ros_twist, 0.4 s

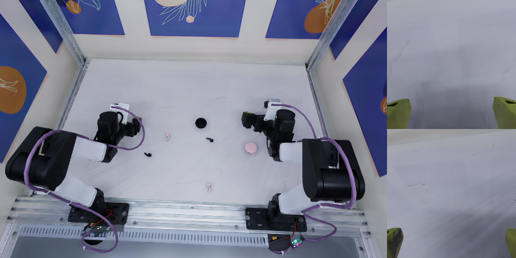R 388 -268 80, 87 24 -42, 17 -96 -21, 94. L 371 262 55, 88 -6 -48, -11 -99 -9, 73. Camera -132 -38 836, 50 3 -86, 4 -100 -1

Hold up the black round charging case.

right_twist: {linear: {x: 0.000, y: 0.000, z: 0.000}, angular: {x: 0.00, y: 0.00, z: 0.00}}
right_gripper: {position: 0.094}
left_twist: {linear: {x: -0.005, y: -0.259, z: 0.029}, angular: {x: -0.18, y: 0.46, z: 0.03}}
left_gripper: {position: 0.072}
